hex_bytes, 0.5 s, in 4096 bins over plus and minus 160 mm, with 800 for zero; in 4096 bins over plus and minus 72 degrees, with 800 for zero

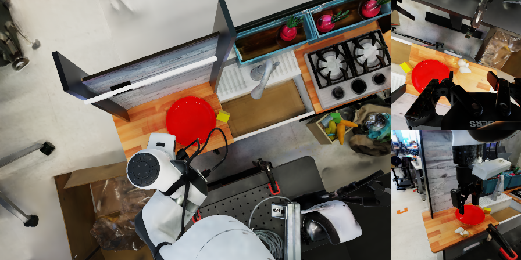R -74 956 -70, 8 99 -6, -79 3 -62, 72. Camera 1248, 0 100 5, 100 0 0

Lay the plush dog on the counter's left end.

70580EA907F085A7942EA
